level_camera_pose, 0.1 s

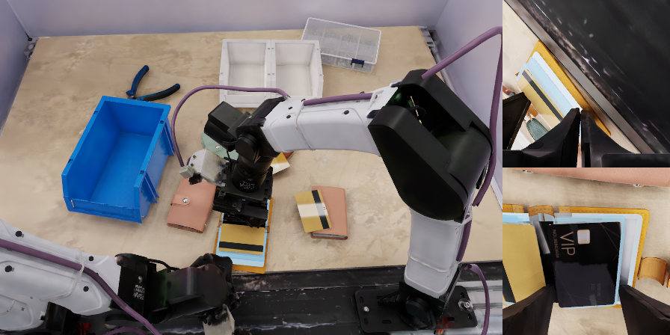R 5 678 322, -23 97 -9, 11 12 99, 60. L -46 685 208, 56 76 34, -64 65 -39, 0. Camera 702, 0 85 53, 100 0 0
R501670331477597491511512599060 L488671302556576534436565461000

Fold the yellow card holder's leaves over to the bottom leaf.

R501670328477596488512515598060 L488672302554577534434564460000
